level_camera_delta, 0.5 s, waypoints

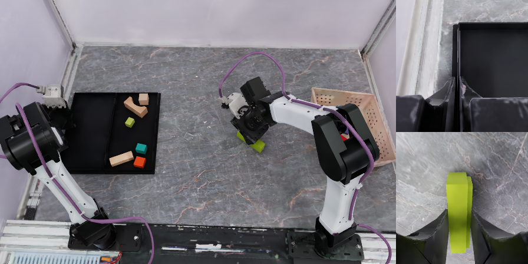R 155 934 510, -25 94 23, 66 -1 75, 24. L -456 929 617, 0 39 92, 100 0 0, 3. Camera 955, -1 87 50, 100 1 0

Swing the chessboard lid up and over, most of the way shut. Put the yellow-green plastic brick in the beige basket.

R500500500500500500497 L500500500500500500498
